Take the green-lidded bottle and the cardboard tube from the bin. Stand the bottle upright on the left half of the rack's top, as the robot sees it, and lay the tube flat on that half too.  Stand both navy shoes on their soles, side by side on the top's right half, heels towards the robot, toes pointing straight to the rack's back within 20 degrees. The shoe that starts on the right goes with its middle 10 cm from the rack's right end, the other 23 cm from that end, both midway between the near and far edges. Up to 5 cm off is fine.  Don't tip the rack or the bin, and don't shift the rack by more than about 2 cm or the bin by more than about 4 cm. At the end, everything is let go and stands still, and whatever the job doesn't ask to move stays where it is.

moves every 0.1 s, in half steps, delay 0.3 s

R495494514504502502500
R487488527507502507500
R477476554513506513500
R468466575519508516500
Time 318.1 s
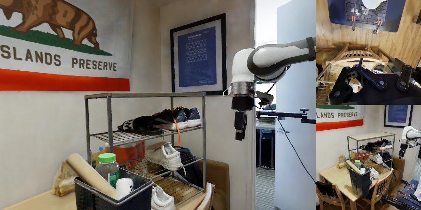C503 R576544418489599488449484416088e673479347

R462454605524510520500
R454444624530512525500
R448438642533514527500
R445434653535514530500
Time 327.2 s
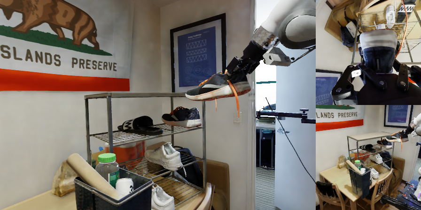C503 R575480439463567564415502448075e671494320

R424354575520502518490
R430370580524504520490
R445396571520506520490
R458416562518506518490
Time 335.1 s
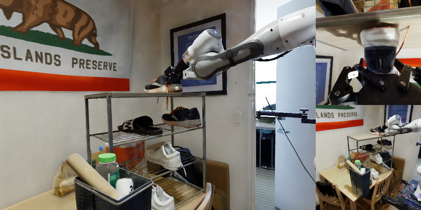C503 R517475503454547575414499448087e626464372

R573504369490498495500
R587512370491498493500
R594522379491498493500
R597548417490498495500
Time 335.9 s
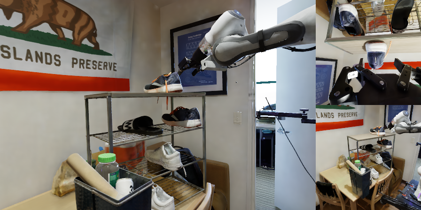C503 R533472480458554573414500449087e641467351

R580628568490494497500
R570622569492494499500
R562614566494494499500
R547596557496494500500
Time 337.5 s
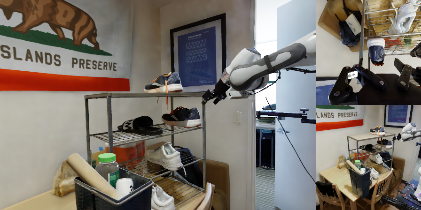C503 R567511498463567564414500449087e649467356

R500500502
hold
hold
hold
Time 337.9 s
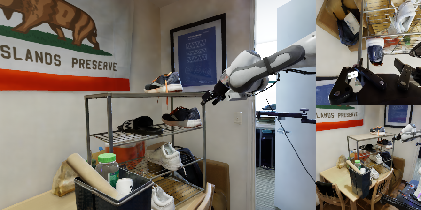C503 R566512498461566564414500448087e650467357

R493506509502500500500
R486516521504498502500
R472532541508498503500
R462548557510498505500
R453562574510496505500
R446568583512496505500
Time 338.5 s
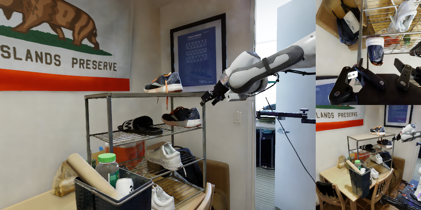C503 R565512499460565565415500448087e649467358

R441562585508498503500
R438552582506500501500
R439532572
R444518563
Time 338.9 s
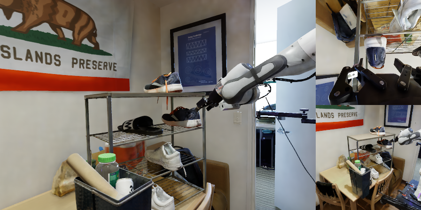C503 R559521508456559568416499446087e643465370

R451510553
R457504546
R462502540
R464502537
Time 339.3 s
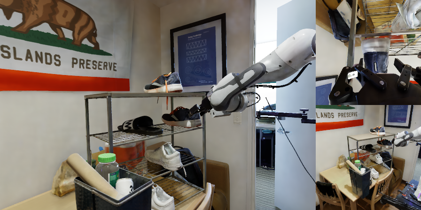C503 R551528517456558568416499446087e634465381

R471500527
R476498518
R483496512
R487494509
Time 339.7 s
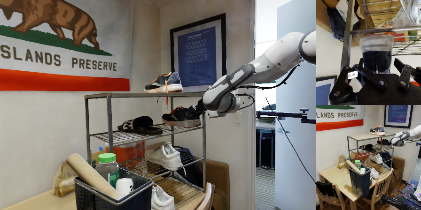C503 R548530521456558569415499447088e628465385

R489494507
R489494507
R491494505
R492496503
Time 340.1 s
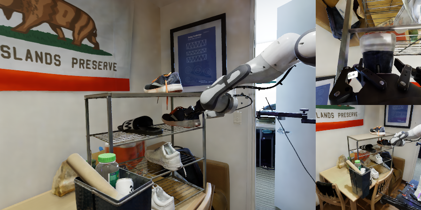C503 R546530523456558569415500447087e626466386

R494498501
hold
hold
R500502496
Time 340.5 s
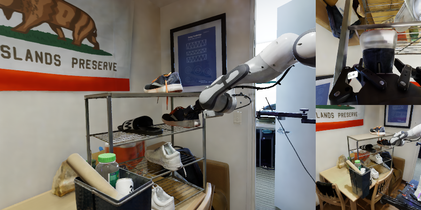C503 R545529524457557569416501447087e625466387

R502502498
R502502498
hold
hold
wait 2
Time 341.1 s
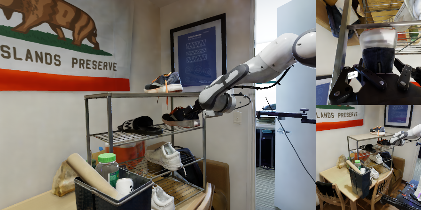C503 R545529524456557569416501446087e625466387

hold
R502502498500500502460
R502502498500500502460
R500500496500498500460
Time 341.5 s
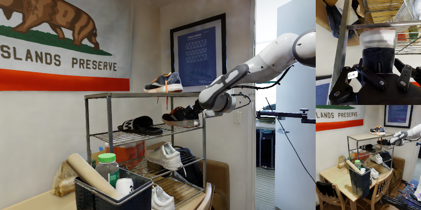C503 R545529524456558569416501446087e625466387

R497502494500498498460
R508498481500496498460
R519492468500496498460
R540484444
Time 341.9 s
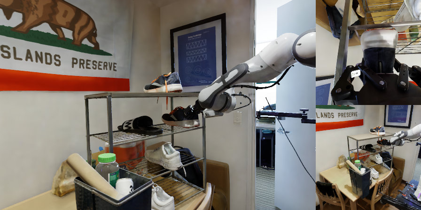C503 R545529524456558569415500447077e625466387

R562476422496496502490
R587458396496496502490
R605440374496496504490
R614416359496496502490
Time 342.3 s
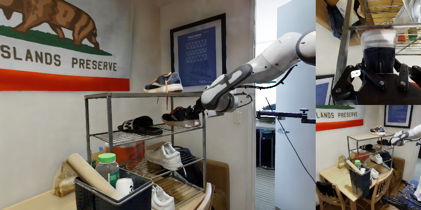C503 R547529521456558569417502445077e629465384

R619398349496496502490
R620390347496498502490
R620388347496500502490
R619394349498502500490
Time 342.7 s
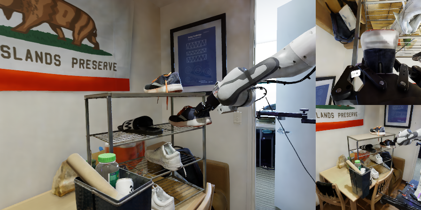C503 R558525510456562565418502443077e642464373

R619402351498504500490
R619404355498504498490
R616404361500506498490
R600388383502506498490
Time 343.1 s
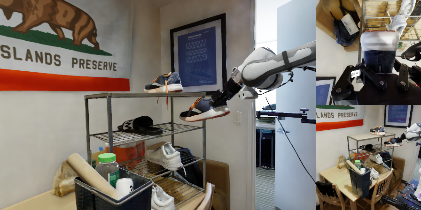C503 R576509487455567559420500440077e662474347

R586374404504506500490
R556346445508508501490
R530324477510508503490
R499308512512508505490
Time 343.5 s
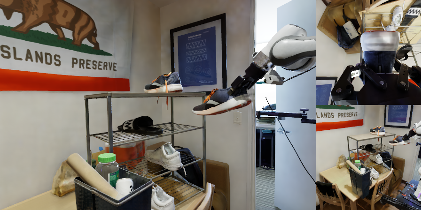C503 R591497466455570556421498438077e673488330

R476302536513508509490
R452312556517506516490
R439324568520506518490
R437350572522506520490
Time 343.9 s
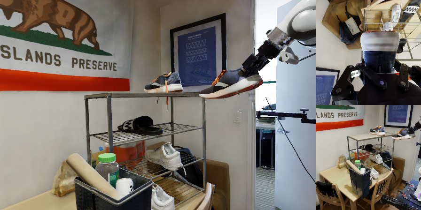C503 R597474458454566559421501438077e674491327

R441366571524506522490
R452392560520506522490
R461412546518506520490
R475434534513506515490
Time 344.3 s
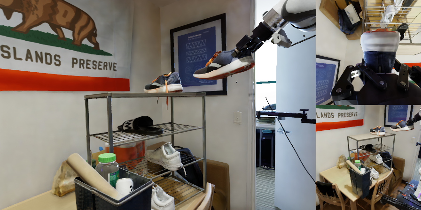C503 R591453465451558565421502438077e670483335

R484448523509506513490
R490456517507506513490
R491460513507506513490
R491462513507506511490
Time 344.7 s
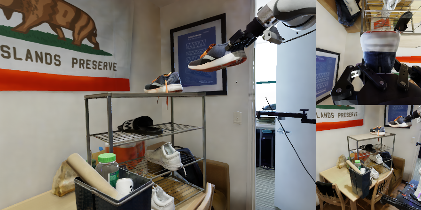C503 R586445470448552568421502438077e668480339

R491464513505504511490
R491470511505504509490
R493480509503502506490
R495490506
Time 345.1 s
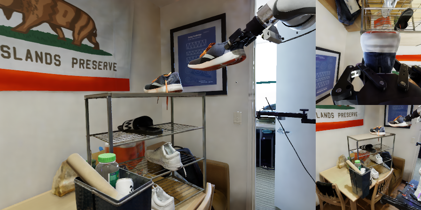C503 R586443470448550569421501439076e667479339

hold
hold
hold
hold
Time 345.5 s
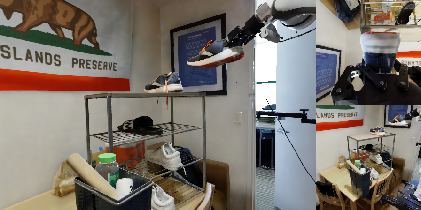C503 R585440472447547571420500440076e667479340

hold
hold
hold
hold
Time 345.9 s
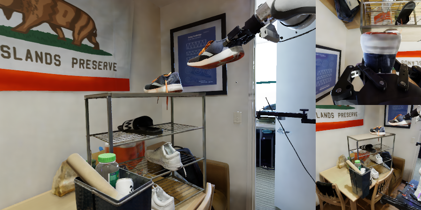C503 R585440472447547571420500440076e667478340

hold
hold
R491506511
R480510522
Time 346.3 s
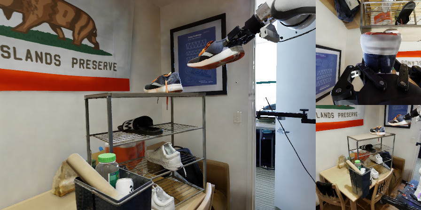C503 R585440472447547571420500440076e667478340

R461516546
R445522569
R426530595
R412534616
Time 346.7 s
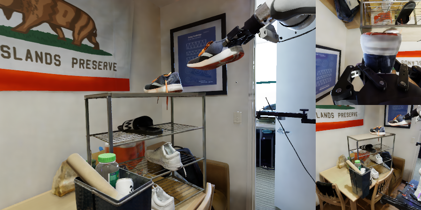C503 R584440473447547571420500440076e666478341

R403536633
R396534642
R391530648
R391528650
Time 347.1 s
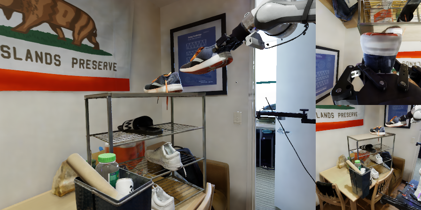C503 R573445484446546571420500440076e660473349

R393524646
R397522645
R409518630505500494490
R420514617505500494490
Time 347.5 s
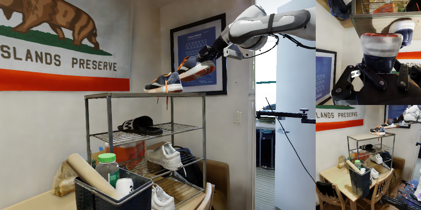C503 R559451501446547570420498440076e650466362

R441524589507500495490
R459536566507498495490
R482556538507498495490
R500574518504498496490
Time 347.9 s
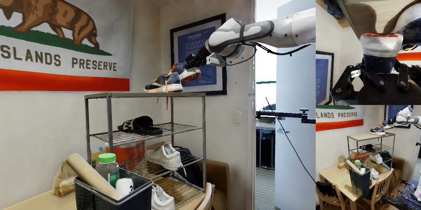C503 R544458520447548570419497441076e634464378

R512574501
R517572490
R520558482502496496490
R520548478502496496490
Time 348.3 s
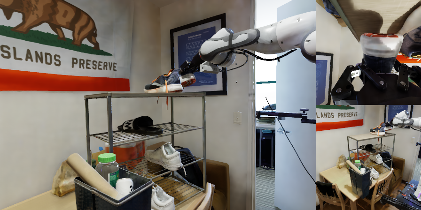C503 R539466527447547571419498441076e628465383

R520542478499496494490
R518540480497496494490
R516536483497496492490
R515534487497496492490
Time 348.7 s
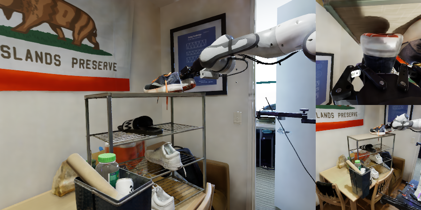C503 R540471527447544573419498442076e629465382

R513532487497496492490
R513532489497496492490
R513528489497496494490
R511522493496498496490
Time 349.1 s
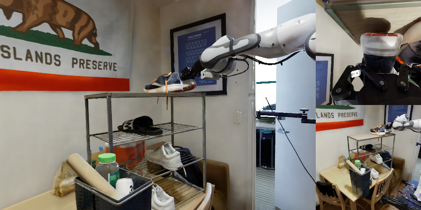C503 R540472526447544572419498442076e630465382

R508516497
R506508499
R504502502
R502500502
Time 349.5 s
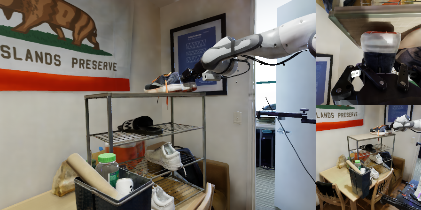C503 R541475525447546571420500440076e631464381

hold
R502496504
R500496504
R500496504
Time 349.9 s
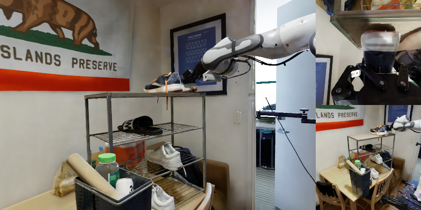C503 R542476525447547571420500440076e632464380

R500496504
R500494504
R500494504
R500494504
R500494504
R498494504
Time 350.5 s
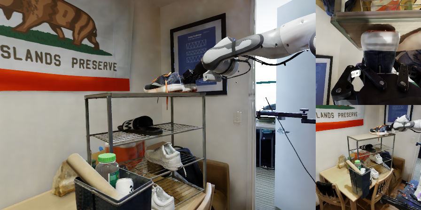C503 R542476524447548570420500440076e632464380

R496494504
R496494502
R496494502
R496494502502500500514
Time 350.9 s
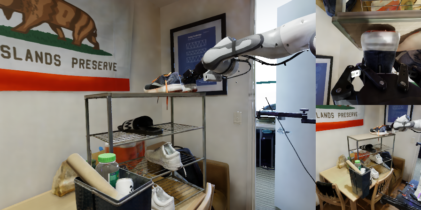C503 R542476525447548570420500440076e632464380

R496496502502500500512
R505494488502500500512
R517496474500500498507
R538500445496500498500
R556502419494500495500
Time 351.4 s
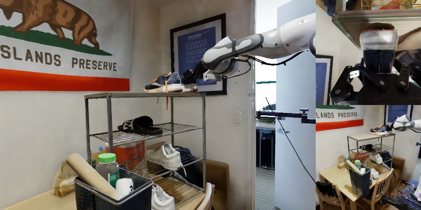C503 R542476525447547571420500440085e632464380

R578506383490500495500
R593510354486498495500
R583518333486496495500
R570528324486494495500
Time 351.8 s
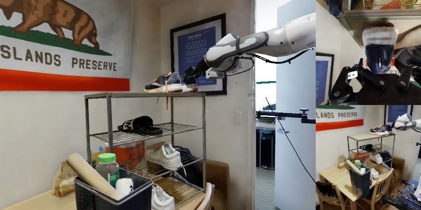C503 R546472522448547571420501441088e636464376

R523544323490490495500
R487558328492486495500
R442574336494482495500
R417582345494478495500
